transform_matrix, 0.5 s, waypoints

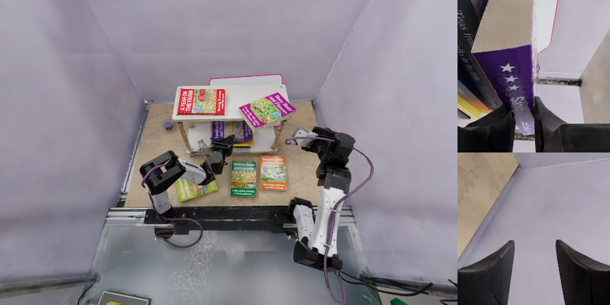R 251 -373 337, 93 -4 -36, 33 -29 90, 46. L 342 -11 178, 98 -18 -5, 5 2 100, 19. Camera -176 -3 952, 49 1 -87, 0 -100 -1
right matrix: 0.142 0.333 0.932 0.251 0.957 -0.287 -0.044 -0.373 0.253 0.898 -0.359 0.337; gripper: 0.046
left matrix: 0.179 0.050 0.983 0.342 0.984 0.019 -0.180 -0.011 -0.027 0.999 -0.046 0.178; gripper: 0.019

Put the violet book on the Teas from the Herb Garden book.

right matrix: 0.304 0.279 0.911 0.245 0.919 -0.339 -0.202 -0.401 0.252 0.898 -0.359 0.353; gripper: 0.045
left matrix: 0.179 0.055 0.982 0.342 0.984 0.011 -0.180 -0.011 -0.021 0.998 -0.052 0.176; gripper: 0.000
